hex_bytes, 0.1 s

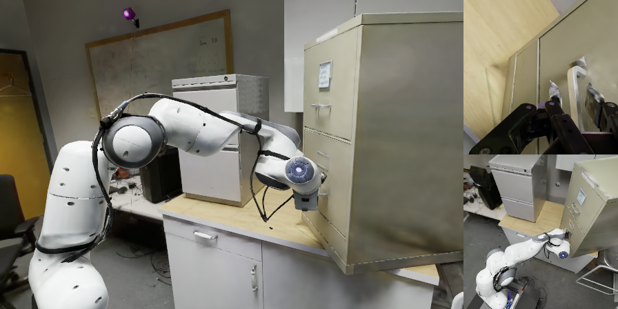R 279 361 865, 35 50 79, 75 -65 7, 34. Camera 590, -1 23 97, 100 5 0

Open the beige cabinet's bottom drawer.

7FE7FF80A800800800BFC
